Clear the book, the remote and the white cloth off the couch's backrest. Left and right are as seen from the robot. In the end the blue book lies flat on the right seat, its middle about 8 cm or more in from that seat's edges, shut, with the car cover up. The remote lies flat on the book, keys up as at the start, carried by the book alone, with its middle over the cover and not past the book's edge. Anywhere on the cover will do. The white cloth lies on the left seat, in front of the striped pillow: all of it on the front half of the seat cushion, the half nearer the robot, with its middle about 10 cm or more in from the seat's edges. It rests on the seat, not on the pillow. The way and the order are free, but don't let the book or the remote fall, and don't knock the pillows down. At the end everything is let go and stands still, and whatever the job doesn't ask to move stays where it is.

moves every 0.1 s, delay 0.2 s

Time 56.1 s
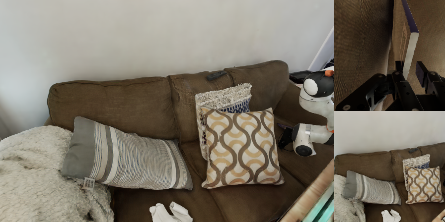C534 R751681452564529571513405527028e669552388

R503516504493505507519
R505516507492506507525
R506515508492506507513
R500511500494505505510
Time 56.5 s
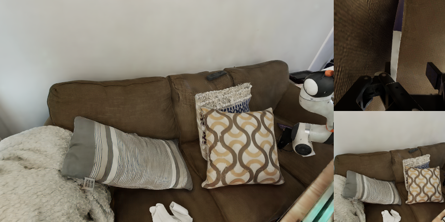C534 R750684452564535568519407531060e669552388

R492508492496503504500e510491500
R485506484497502502500e504488501
R480504478497502501500
R482486479
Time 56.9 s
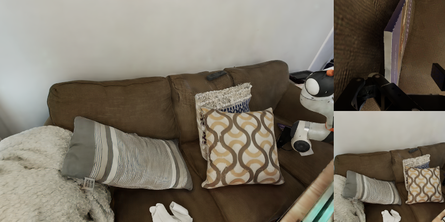C534 R749687450565540565523409534070e670551388

R483470482
R487447489
R489428495
R493439498
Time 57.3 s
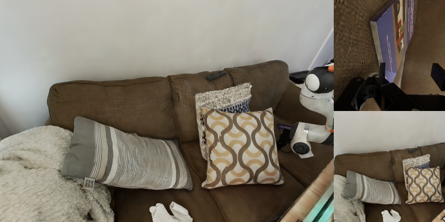C534 R745685446565540564523409534070e668547388

R495458497e489458498
R496481495497500502500e494478498
R498497495497499502500
R499504497497499502500
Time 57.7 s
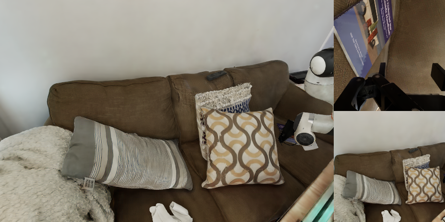C534 R743667446567539563523408533070e665532389

R500505499498499502500
R500504501
R500502503
R499502504
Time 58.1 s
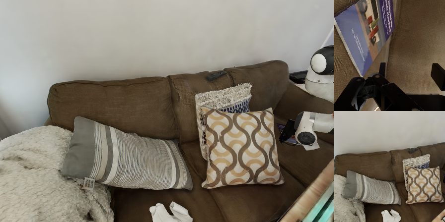C534 R743668444567541562524409534070e664531389

R499501504
R499501504
R499501503
R500501502
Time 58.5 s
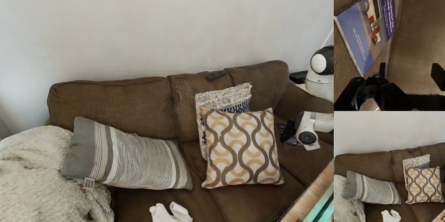C534 R743668444566542563524410535070e664531389

hold
hold
hold
hold
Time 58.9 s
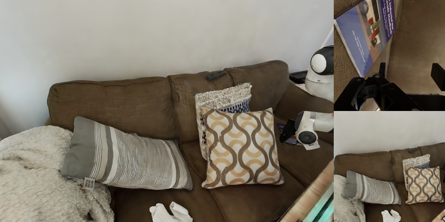C534 R743668445566542563524409535070e664530389

R498479504502503505518
R496456508505507510518
R493434512507510515517
R490418512508512517505
R487410508508514518500
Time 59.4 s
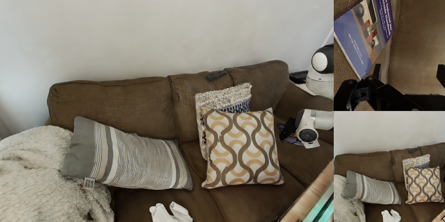C534 R743664447565544562530410531085e664527388

R485410504508514519500
R482414502509515519500
R480418503510516519500
R474425505510517519500
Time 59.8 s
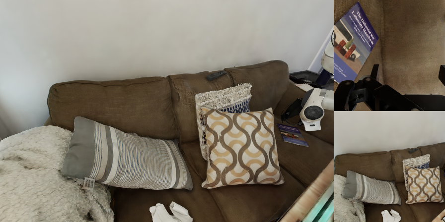C534 R740641454563551558549415520087e665506382

R469430508510517520500
R462436512509517519500
R457440515509516519500
R450446517508515518500
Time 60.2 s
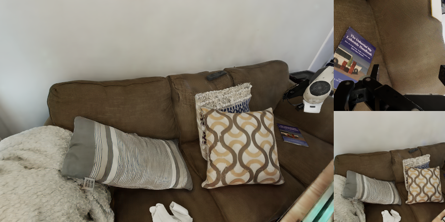C534 R732620459560558554569427502087e666489371

R446450518508514518500
R450459516507512515500
R455467513505511513500
R460473510504510512500
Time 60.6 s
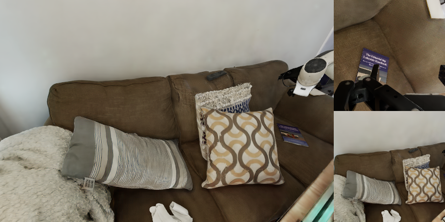C534 R717605467556565552581444483087e664481364

R473482503502507509500
R472483504502507509500
R470482505502507509500
R464479509502508511500
